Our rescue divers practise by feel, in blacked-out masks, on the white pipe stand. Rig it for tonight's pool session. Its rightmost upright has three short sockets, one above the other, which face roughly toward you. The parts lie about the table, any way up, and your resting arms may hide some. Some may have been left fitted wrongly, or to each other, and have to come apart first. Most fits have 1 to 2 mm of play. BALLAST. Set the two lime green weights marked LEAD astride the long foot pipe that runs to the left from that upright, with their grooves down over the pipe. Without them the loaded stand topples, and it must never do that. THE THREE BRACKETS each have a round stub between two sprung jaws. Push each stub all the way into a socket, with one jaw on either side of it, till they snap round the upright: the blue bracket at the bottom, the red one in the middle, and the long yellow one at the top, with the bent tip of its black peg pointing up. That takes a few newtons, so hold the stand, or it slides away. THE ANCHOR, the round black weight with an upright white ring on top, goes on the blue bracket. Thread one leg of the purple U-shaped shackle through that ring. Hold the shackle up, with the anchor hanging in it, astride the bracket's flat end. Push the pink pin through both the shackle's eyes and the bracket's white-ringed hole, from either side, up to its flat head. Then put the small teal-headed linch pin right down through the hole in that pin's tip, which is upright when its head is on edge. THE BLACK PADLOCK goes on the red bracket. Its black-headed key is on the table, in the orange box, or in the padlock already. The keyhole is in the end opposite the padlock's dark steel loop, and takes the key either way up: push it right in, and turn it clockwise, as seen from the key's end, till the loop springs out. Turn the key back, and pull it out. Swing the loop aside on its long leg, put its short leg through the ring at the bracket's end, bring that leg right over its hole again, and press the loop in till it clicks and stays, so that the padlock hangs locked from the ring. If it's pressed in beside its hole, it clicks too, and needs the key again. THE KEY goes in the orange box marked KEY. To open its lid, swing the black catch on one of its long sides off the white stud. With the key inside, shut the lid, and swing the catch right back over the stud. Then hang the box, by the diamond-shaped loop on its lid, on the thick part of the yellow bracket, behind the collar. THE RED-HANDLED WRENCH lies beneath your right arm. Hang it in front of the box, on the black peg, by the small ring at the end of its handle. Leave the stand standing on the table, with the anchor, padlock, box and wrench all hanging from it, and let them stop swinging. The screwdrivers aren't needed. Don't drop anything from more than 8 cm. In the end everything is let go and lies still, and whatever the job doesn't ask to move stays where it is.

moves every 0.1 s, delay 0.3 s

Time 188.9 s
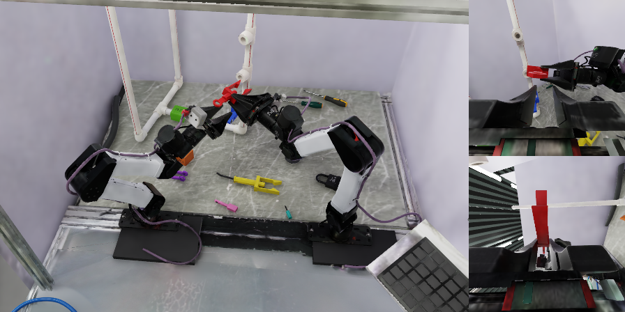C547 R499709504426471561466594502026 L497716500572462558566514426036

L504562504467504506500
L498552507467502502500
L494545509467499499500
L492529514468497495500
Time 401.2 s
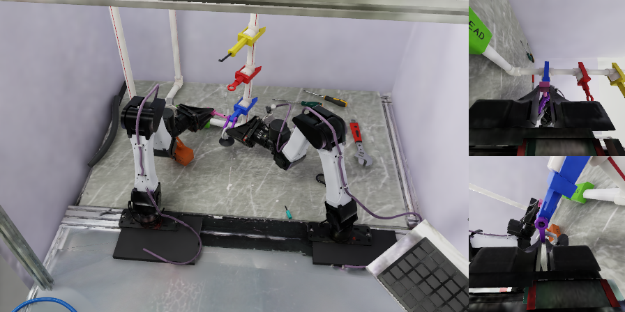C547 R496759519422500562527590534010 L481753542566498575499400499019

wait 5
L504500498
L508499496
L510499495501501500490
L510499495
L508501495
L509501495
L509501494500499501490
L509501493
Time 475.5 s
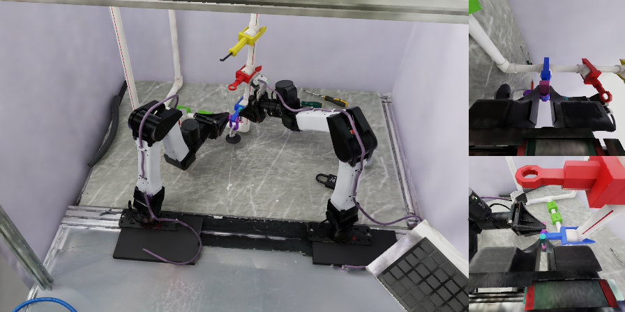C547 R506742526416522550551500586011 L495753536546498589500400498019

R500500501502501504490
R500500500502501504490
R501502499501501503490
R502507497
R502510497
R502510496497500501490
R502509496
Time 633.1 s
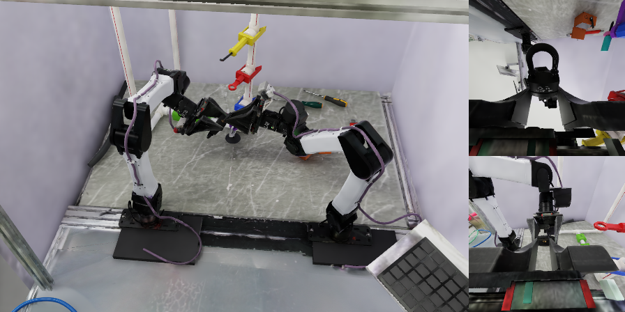C547 R497718495406478526525505597026 L493730496581555479526499597053

R494510500497500497490 L506497494499503497490
R495510501497500497490 L505497495499503498490
R495510501497500497490 L505497496499502498490
R495508501 L504498497
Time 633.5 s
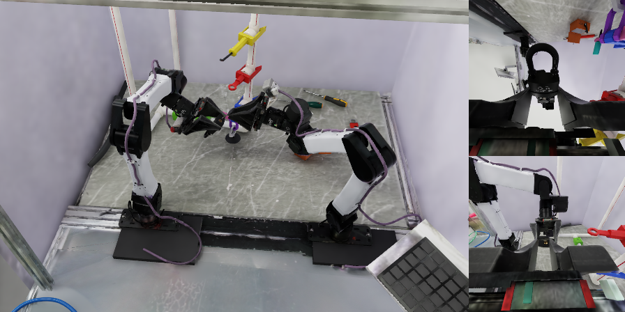C547 R498715495406476526526503597026 L492730497580557480525499597053

R496505501 L502498499
R498502501 L501498500
L501497500
L501497500
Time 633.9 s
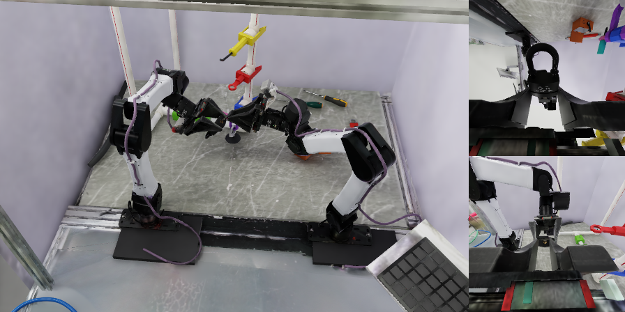C547 R497717495406479525525506597026 L493730496580557479527498596053

L501498500
L501498500
L501498500
L501498500
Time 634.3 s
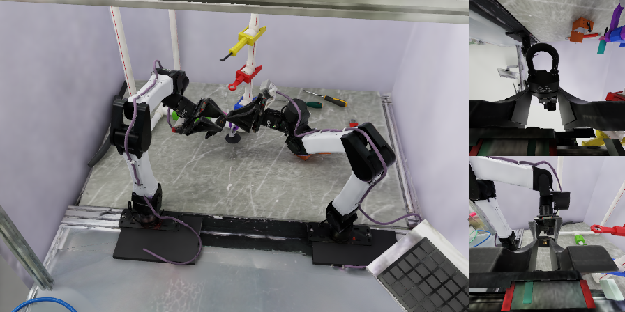C547 R497717495406479526525505597026 L493730496580557479527498596053

R500502501
R500502501
R500502501
R506493499 L493497500507502500490
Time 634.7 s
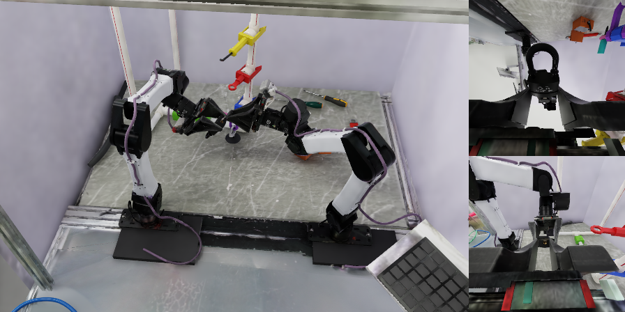C547 R497717495406478526525505597026 L493730496580556479527498596053

R513484497 L485495500515503501490
R521486499498501496490 L480495498522505503490
R527488501498501494490 L476494498528506505490
R532494507498502491490 L476497496532508508490
R533502510497502487490 L477503495533509512490
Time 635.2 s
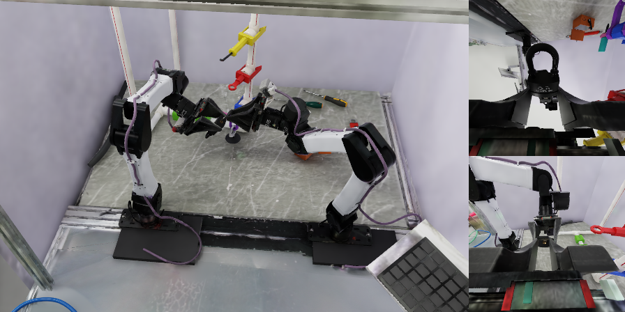C547 R498717495405482527526507596026 L492730496581556480529493596053

R532512511495502484490 L478510497533510515490
R531517510494502483490 L479514500533510517490
R531518509494501483490 L479516502533510518490
R531519508494501483490 L479517504533510519490
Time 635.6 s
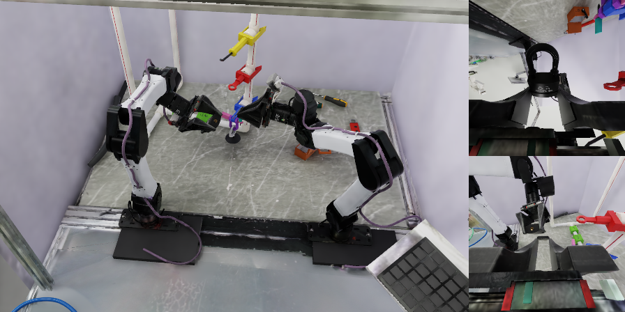C547 R508719500406495534534510594026 L488727493580559487536471589053

R532517509495500483490 L480518506533510520490
R531518509495500483490 L481519508534510520490
R532521511494500482490 L482520511535511520490
R532526512492501482490 L482520514535510520490
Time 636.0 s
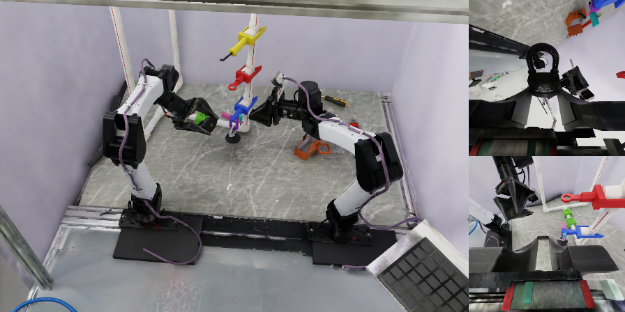C547 R517726506409515539541512590026 L484728491574568494546456577053

R534529513491502481490 L483519517534510520490
R535528513491502481490 L483518520534509520490
R528520510494502485490 L484515521529506518490
R529519511494502485490 L484514523530505518490
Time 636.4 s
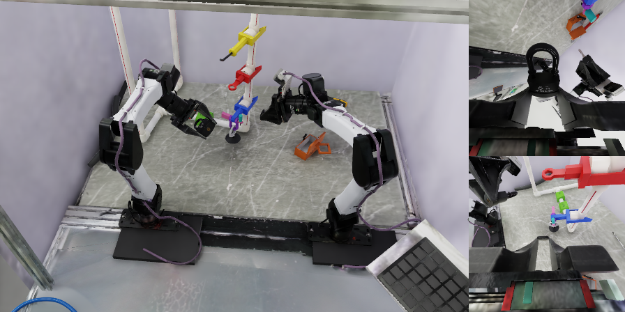C547 R527734511416536540547511588026 L482731489567575502559445559053

R531520512494503484490 L484512526531504518490
R527514513496503487490 L485510526529503516490
R530516515496504486490 L485508528530503516490
R532518515495504485490 L485506531532503516490
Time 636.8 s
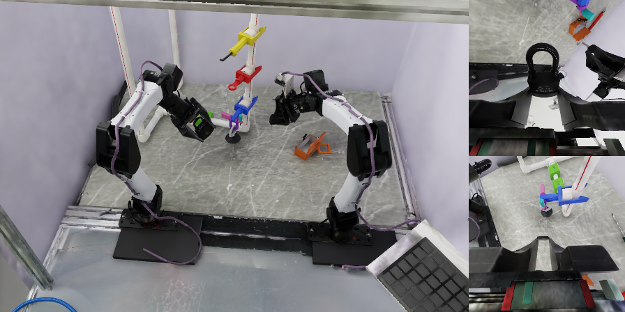C547 R535741515425553538551511585026 L481734490561579509569442544053

R527512514496503487490 L487506531530502515490
R530515517495504486490 L487503533531502516490
R532518516494504485490 L487501536533502516490
R527513514496504488490 L487500536531501515490
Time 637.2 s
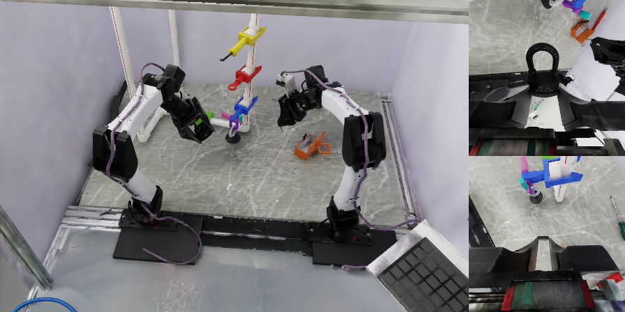C547 R543748520436567537556508582026 L480736490556581517576442529053

R531516516496504486490 L487497537533500515490
R533517516495505485490 L487494540535500515490
R527511516497504487490 L488493539533499513490
R530516517496505486490 L489490542535499513490
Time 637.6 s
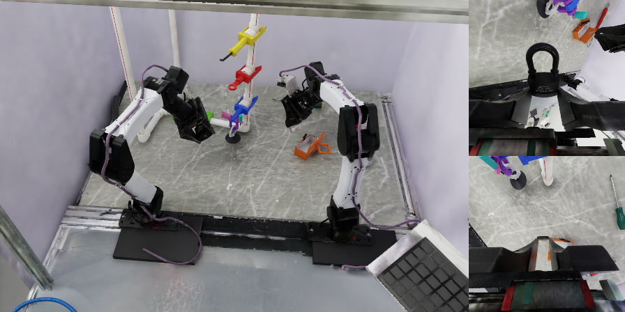C547 R551755524448579533560506580026 L479737491552582524581444515053

R532520515495505486490 L489488544536498513490
R527514514496504489490 L490487543534497512490
R523518509498504493490 L491483545536497512490
R518519501500502496490 L491479547539496512490
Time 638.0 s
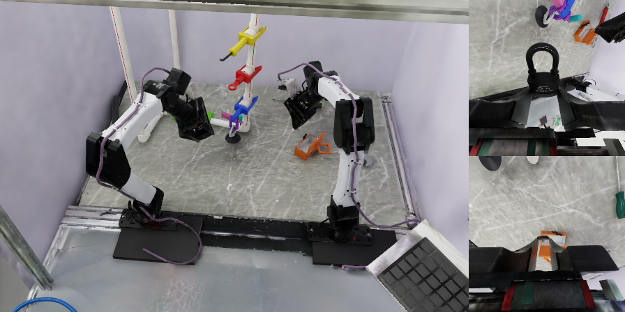C547 R558761528462588529563501577026 L479738493548581534586449500053

R512512500 L493475549543496513490
R508509500 L494470551545495512490
R504501504504501502490 L494463553547494511490
R503498505504501503490 L495458555548492509490
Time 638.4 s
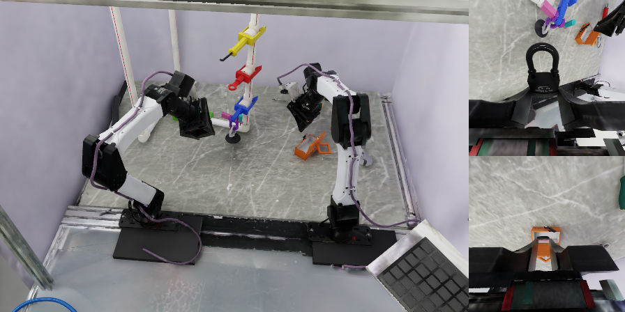C547 R564768529471592526565500576026 L479739496546577544589457484053

R503499504503501503490 L496454554548490508490
R502498503503501503490 L497449552549488506490
R501498502503501503490 L497444551549486504490
R499496501502500503490 L497439549550484501490
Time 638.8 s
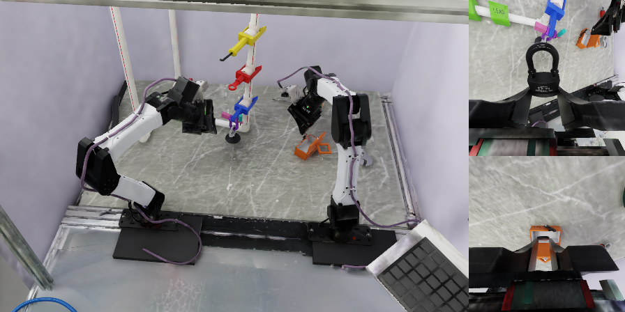C547 R565768529471592526565498576026 L481737500544568559590471467053

R497494501502500502490 L493442545542483498490
R496492501503500502490 L494439543542481495490
R497492501502500502490 L494436540542479493490
R497493500 L497438539542478492490
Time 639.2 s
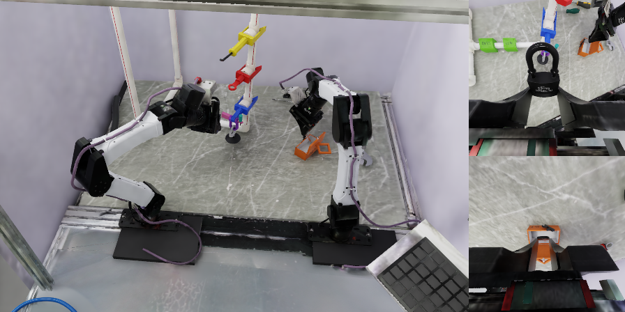C547 R566770530471592527566499575026 L485735504544553573589487456053

R498497499 L498439536541477490490
L496444538538476487490
L495451540534474485490
L492459538528476485490
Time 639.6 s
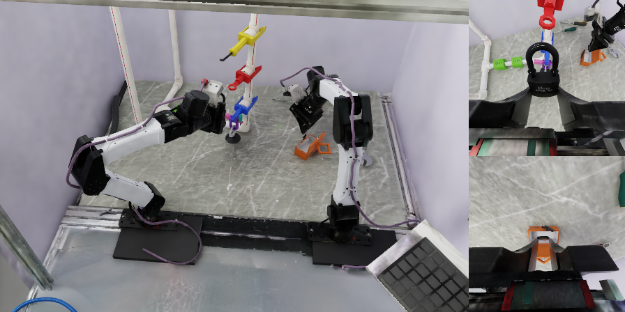C547 R565768530469591529566498575026 L490731508544536582589500453053

L489460534523477485490
L485459529520479484490
L484457525518480484490
L483461523516481485490
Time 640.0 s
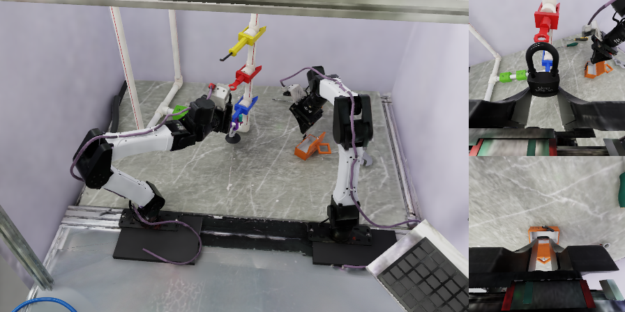C547 R565768530469591529566498575026 L494733515540522589590506458053

L481465523514481487490
L480469523513481487490
L480470523513481488490
L478469522513481488490
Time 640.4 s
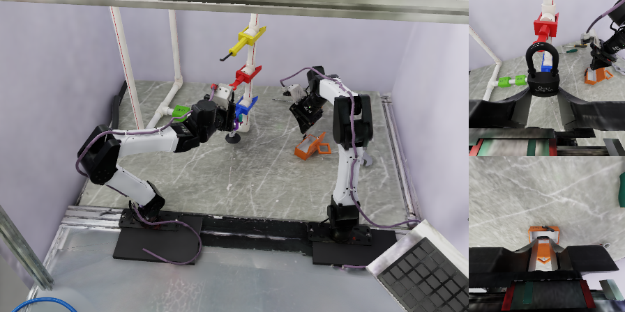C547 R565768530469591529566498575026 L496731517540516590591505459053

L478466519512481488490
L477464518512481488490
L477463517512482488490
L476463517512482488490
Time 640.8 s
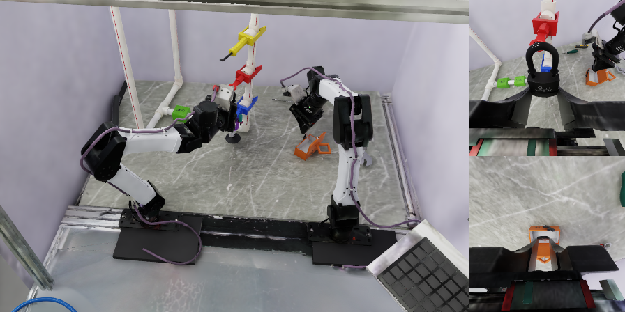C547 R565768529469591529566498575026 L497733519540515591591505459053

L476464517512482488490
L477466516511482488490
L479469513510484489490
L483474510508486491490
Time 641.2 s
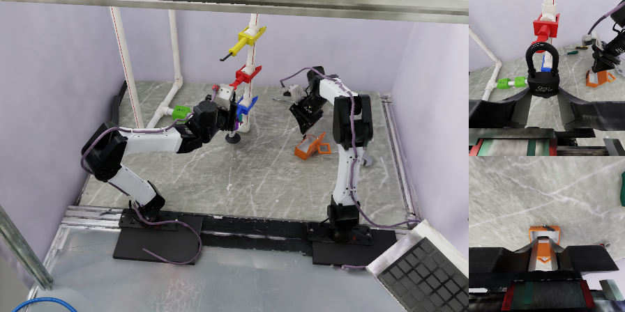C547 R565768529469591529566499575026 L497732520538513592592505461053

L486479508506488492490
L488484506505491494490
L492488504503493495490
L495493502502496497490
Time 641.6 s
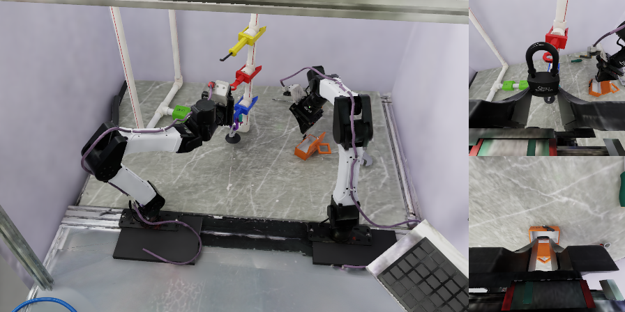C547 R565768530469591529566498575026 L493727522531505595595502469053

L498497501
hold
L502501499
L502501499
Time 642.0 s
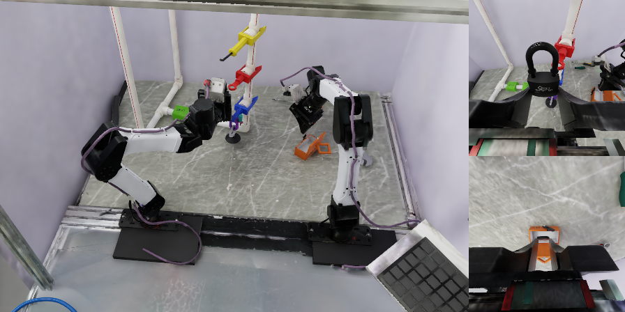C547 R565768530469591529566498575026 L491724523524501597597499476053

L502501499
L502501499
L502501499
L502501499
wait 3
R500506499
R501513498501500501490
R502520497
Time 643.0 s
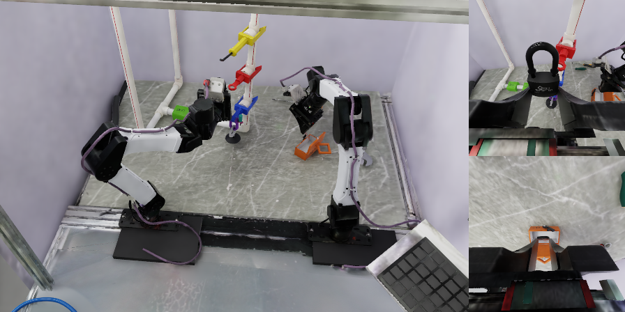C547 R565768530469591529566498575026 L491724523524501597597499476053

R503525495
R504522495 L501498500
R503514498
R502512499
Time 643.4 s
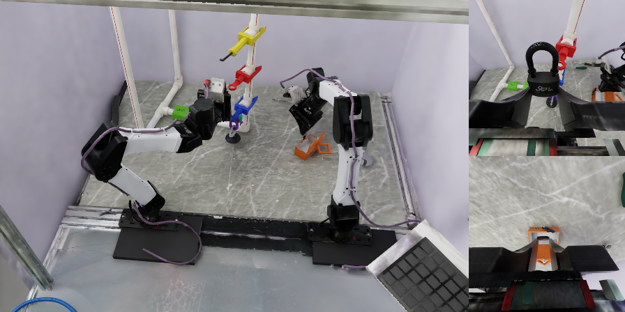C547 R565772529469591528566499575026 L491724523524502597597499476053

R502513497
R502515495
R503515495
R502514496
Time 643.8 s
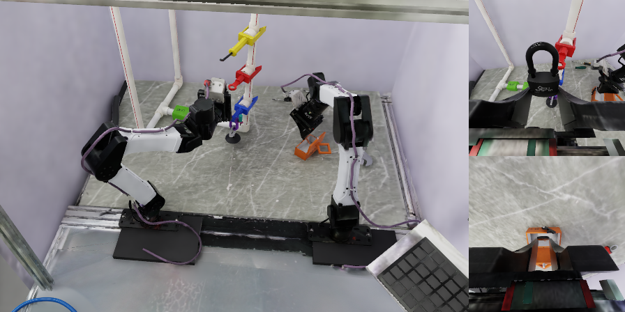C547 R566774529470590530567498575026 L491724523525502597597500475053

R502513496
R501512495
R500510495
R500507496
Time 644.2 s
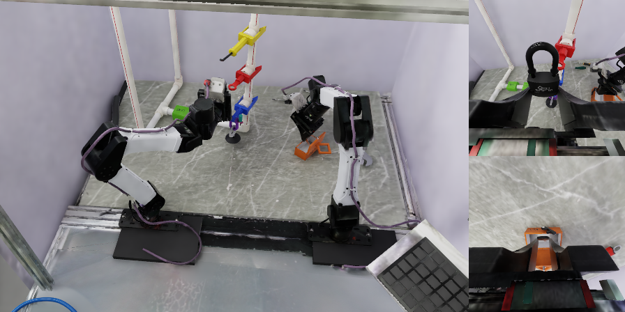C547 R567777529470590530567498574026 L491724523525502597597499475053

R500507496
R500507496
R500507496
R500506496
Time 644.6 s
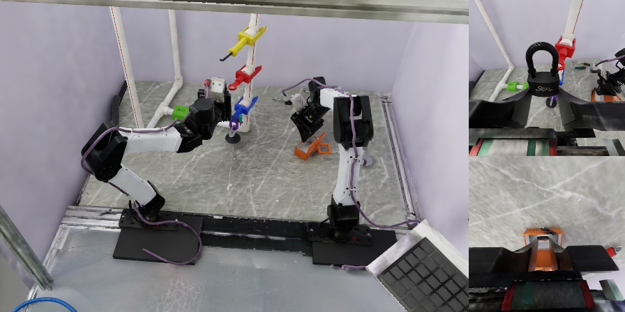C547 R567778529470590530567498574026 L491724523525502597597499475053

R500503497
hold
hold
hold
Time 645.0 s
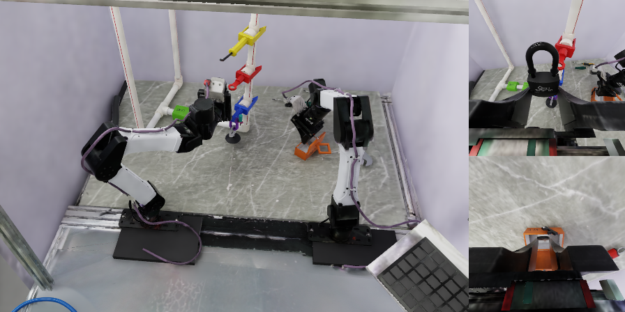C547 R567780528469591529566498575026 L491724523525502597597499475053

hold
hold
R500499499500500499514
R500499500500500499507
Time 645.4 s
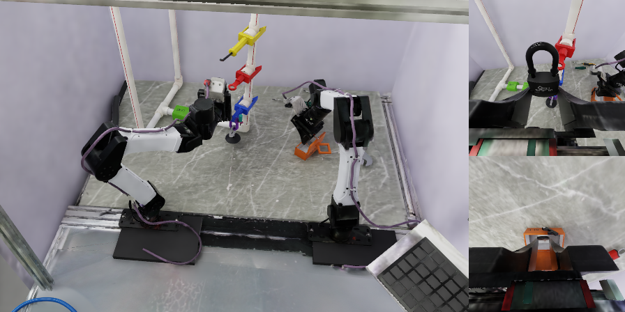C547 R567780528468590529566499575026 L491724523525502597597499475053

R500499500500500499506
hold
hold
hold
hold
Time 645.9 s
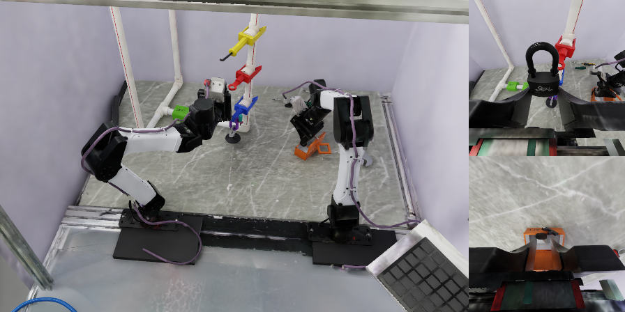C547 R567780528468590529566499575032 L491724523525502597597499475053

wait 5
R503499501499500499468
R505499503498500498468
R506498505498500497480
R506498508498500497500
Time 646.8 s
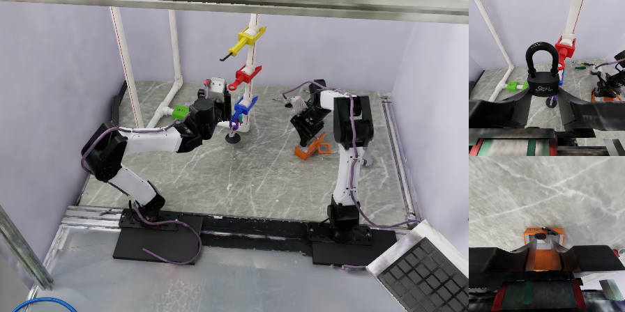C547 R567780527469590529566498575020 L491724523525502597597499475053

R507500508497500496500
R508503507496500496500
R509504506496500496500
R509503506496500496500
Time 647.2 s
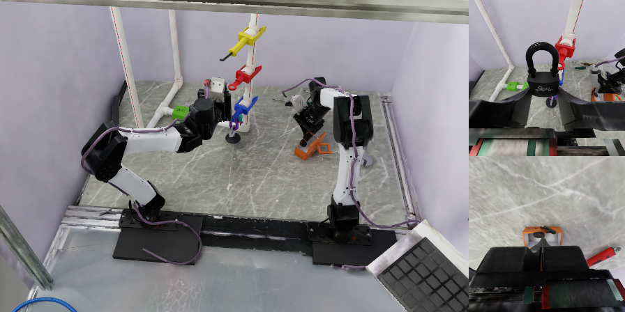C547 R568778529471591528566498575000 L491724523525502597597499475053

R507503504497500497500
R505503503497500498500
R503503502
R503503502
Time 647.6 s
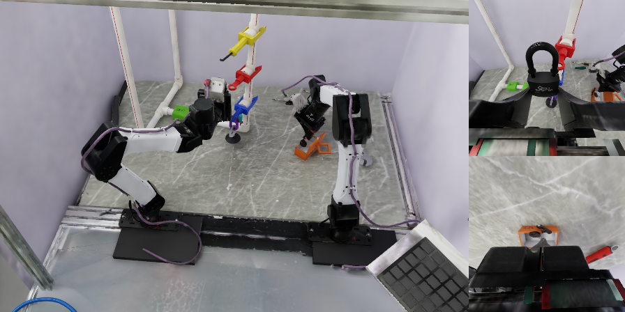C547 R570778530474593526566497575000 L491724523525502597597499475053

R502503503
R502503503
R502503503
R501502502
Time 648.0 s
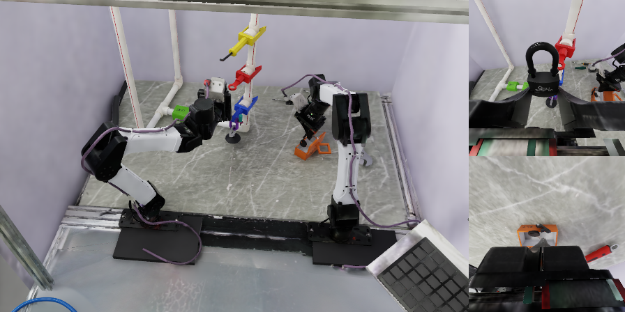C547 R570778530475594524566498575000 L491724523525502597597499475053

hold
hold
hold
R499504500
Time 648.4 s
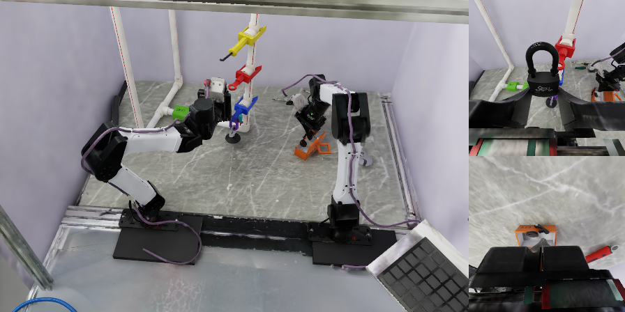C547 R571779531475594524566499575000 L491724523525502597597499475053

R499509500
R499513499
R499517499
R497516496
R494515492
R492512490
R492509489
